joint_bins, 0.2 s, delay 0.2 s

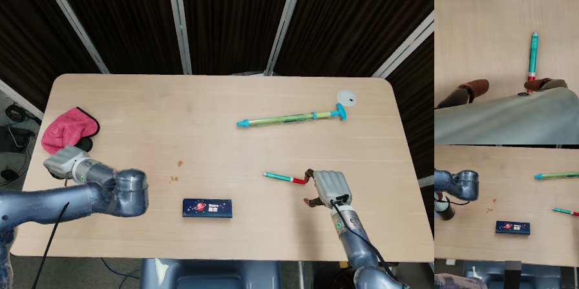R joints 14 -76 28 -107 -38 47 -59, 382 -275 126, 4 45 -89, 100 -7 1, 46, tips -6 92 122, -15 131 143, -20 84 86, -32 86 70, -46 89 58. L joints -71 -87 -29 -82 -44 105 61, 390 365 187, -1 0 -100, 52 86 0, 75, tips 3 80 132, 16 142 142, 21 81 89, 33 83 70, 50 84 62. Camera 217 -14 892, 36 2 -93, 5 -100 0

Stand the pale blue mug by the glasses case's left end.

128 128 128 128 128 128 128 113 128 128 128 128 128 128 128 128 128 128 128 128 128 128 128 128 132 126 124 126 130 129 129 128 128 128 128 128 128 128 128 128 128 128 128 128 128 128
